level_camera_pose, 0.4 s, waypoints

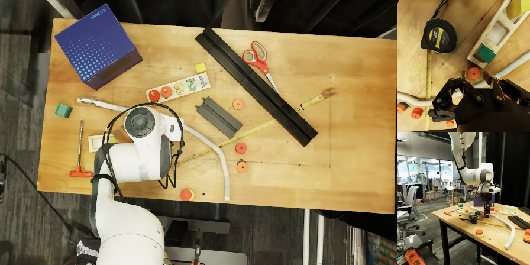R -127 1010 71, 0 100 1, -62 -1 79, 54. Camera 1023, 0 100 7, 100 0 0
R468753268500600501438499579054

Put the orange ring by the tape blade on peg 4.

R468752267500600500438500579054
